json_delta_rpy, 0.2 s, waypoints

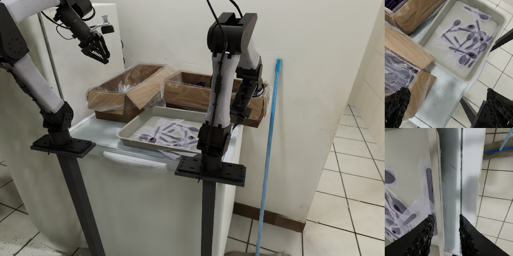R 280 -294 73, 3 29 -96, -10 -95 -29, 32. L 211 176 330, 25 -50 -83, -88 -47 1, 93. Camera -574 -360 542, 84 22 -50, 25 -97 0

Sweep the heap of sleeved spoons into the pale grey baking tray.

{"right": {"position": {"x": -6.1, "y": 3.1, "z": 79.8}, "rotation": {"roll": 5.2, "pitch": -0.2, "yaw": 1.6}}, "left": {"position": {"x": 0.0, "y": 0.1, "z": -0.1}, "rotation": {"roll": 0.1, "pitch": -0.1, "yaw": 0.0}, "grip": 1.00}}
